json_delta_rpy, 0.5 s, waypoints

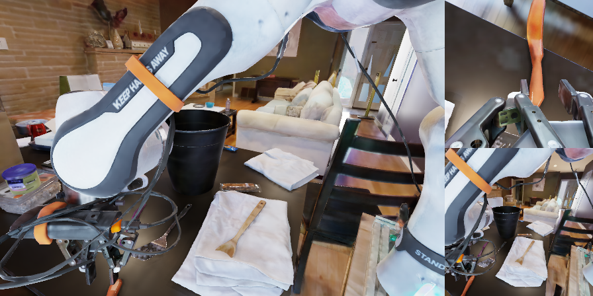R 506 405 84, -13 16 -98, 80 60 0, 40. Camera 166 502 487, 53 -75 -40, -80 -59 4

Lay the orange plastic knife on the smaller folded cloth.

{"arm": {"position": {"x": -6.4, "y": 9.4, "z": -51.0}, "rotation": {"roll": 0.7, "pitch": 0.4, "yaw": -0.6}}}
